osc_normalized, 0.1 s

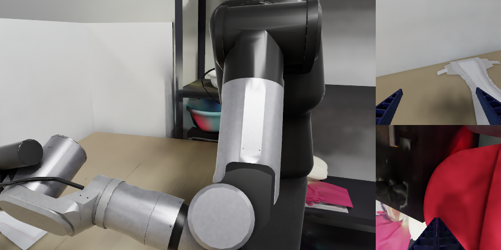R -50 -692 83, 12 -79 -60, 3 -60 80, 3. L 539 324 230, 93 -25 -26, -26 -97 -2, 103. Camera -19 725 520, 24 -93 -29, -97 -25 0

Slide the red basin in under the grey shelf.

[-0.006, 0.047, -0.004, 0.011, 0.012, -0.009, 0.71, 0.000, 0.000, 0.000, 0.000, 0.000, 0.000, -1.00]
